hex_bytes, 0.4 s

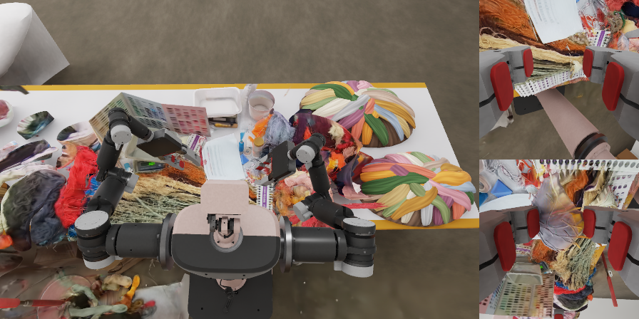R 104 1263 566, -47 88 5, -5 3 -100, 56. L -211 1156 573, 46 89 0, 89 -46 -2, 75. Camera 1473, 1 89 46, 100 -1 0

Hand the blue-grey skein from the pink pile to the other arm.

71279E8427F07507FD7A28468FA89376E8047FC4A6
